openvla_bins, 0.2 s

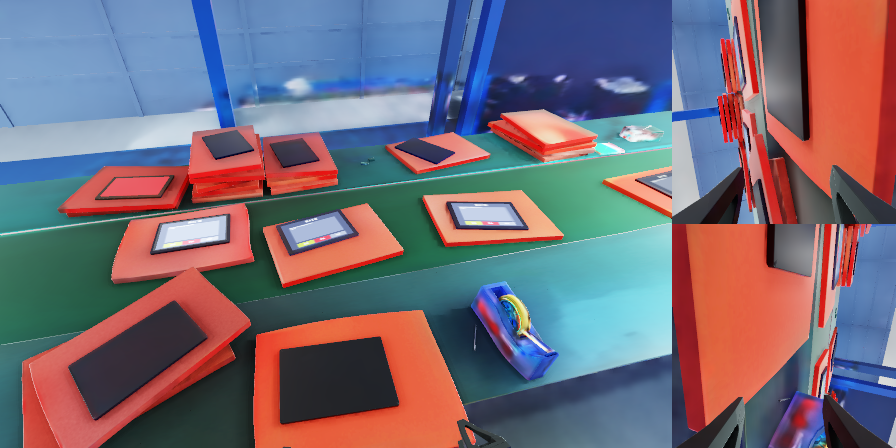R 232 382 598, -29 -27 92, -11 -94 -31, 49. L -83 410 562, 7 -30 95, -2 95 30, 53. Base. Camera 750, -1 -79 -62

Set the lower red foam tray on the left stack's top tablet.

137 147 130 145 126 130 143 129 152 128 143 129 127 148 128 128 128
